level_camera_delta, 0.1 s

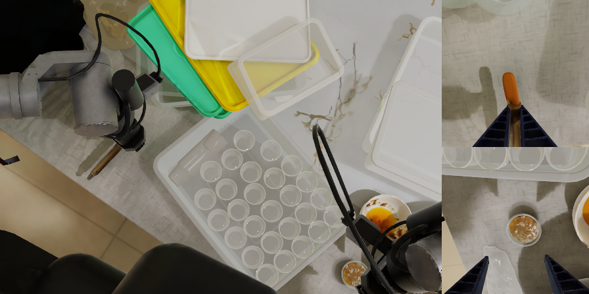R 273 961 -13, -21 97 -8, 70 20 68, 63. L -196 1012 262, 3 100 3, 76 0 -65, 13. Camera 1065, 0 97 23, 100 0 0

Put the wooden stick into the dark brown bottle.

R500500500500500500501 L494482486500501500487
